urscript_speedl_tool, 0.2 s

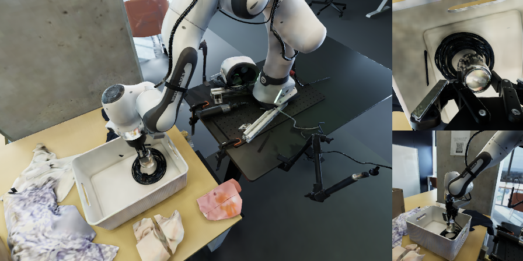R -210 735 422, 6 100 0, 36 -2 -93, 52. Camera 868, 0 80 60, 100 0 0

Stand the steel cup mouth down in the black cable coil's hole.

speedl(in_tool([0.001, 0.000, 0.030, 0.00, 0.00, 0.00]), a=5)
rq_move(219)
